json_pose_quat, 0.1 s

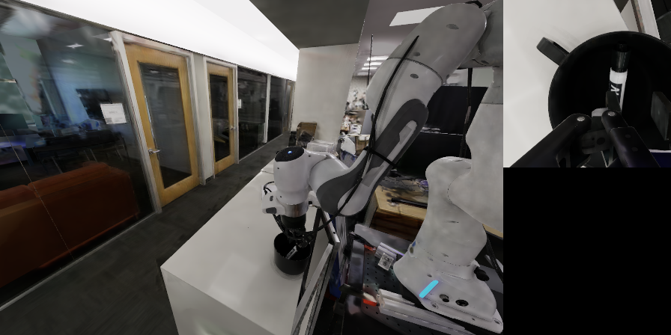R 370 146 103, -9 -20 -98, -93 38 1, 33. Camera 263 597 567, 49 -77 -40, -84 -55 2
{"arm": {"position": [0.370, 0.146, 0.103], "rotation": [0.094, 0.555, -0.825, 0.059], "gripper": 0.033}}

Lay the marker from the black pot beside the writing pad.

{"arm": {"position": [0.377, 0.141, 0.076], "rotation": [0.125, 0.542, -0.827, 0.081], "gripper": 0.034}}
